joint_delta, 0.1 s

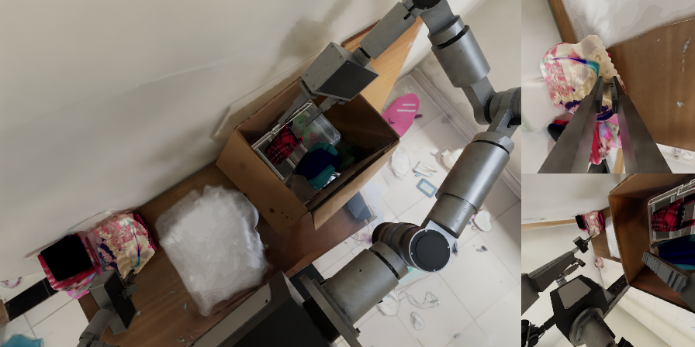R joints 5 16 21 -86 134 98 40, 334 -380 543, 3 72 -70, -24 -67 -70, 90. L joints -91 -65 142 -140 -3 100 51, 339 280 165, 35 -16 -92, -87 30 -38, 9. Camera 208 -180 1114, 14 -10 -98, -62 -79 0

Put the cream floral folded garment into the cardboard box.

R508538462427495389729501 L401467459500368579487491
